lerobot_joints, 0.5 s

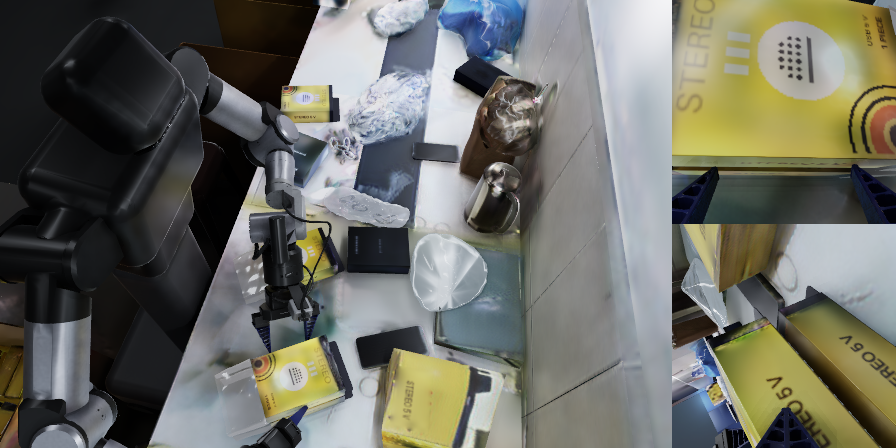R joints -16 -53 11 -63 -123 69 -86, 381 -281 114, 41 76 -50, -46 -30 -84, 0. L joints -43 23 -58 -103 39 52 68, 310 -151 114, 21 -69 -69, -82 -51 26, 89. Camera 491 -474 1159, -11 54 -84, 98 21 0
{"right_j1.pos": -15.6, "right_j2.pos": -52.6, "right_j3.pos": 11.4, "right_j4.pos": -62.7, "right_j5.pos": -123.1, "right_j6.pos": 69.0, "right_j7.pos": -85.6, "right_grip.pos": 0, "left_j1.pos": -42.6, "left_j2.pos": 23.5, "left_j3.pos": -58.0, "left_j4.pos": -102.7, "left_j5.pos": 39.0, "left_j6.pos": 51.9, "left_j7.pos": 68.3, "left_grip.pos": 86}

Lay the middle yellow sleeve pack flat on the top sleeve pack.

{"right_j1.pos": -17.4, "right_j2.pos": -50.9, "right_j3.pos": 12.1, "right_j4.pos": -58.3, "right_j5.pos": -123.0, "right_j6.pos": 70.5, "right_j7.pos": -88.4, "right_grip.pos": 0, "left_j1.pos": -42.6, "left_j2.pos": 22.8, "left_j3.pos": -58.9, "left_j4.pos": -99.8, "left_j5.pos": 39.1, "left_j6.pos": 49.5, "left_j7.pos": 70.1, "left_grip.pos": 87}
